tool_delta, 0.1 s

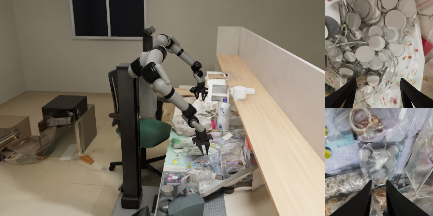R 226 761 1379, 21 97 -10, 98 -21 5, 17. L 292 707 2141, 1 100 1, -70 0 72, 57. Base. Camera 856, 0 34 94, 100 0 0

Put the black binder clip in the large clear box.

R494489498500500498501 L500500500500500500501 B500500500
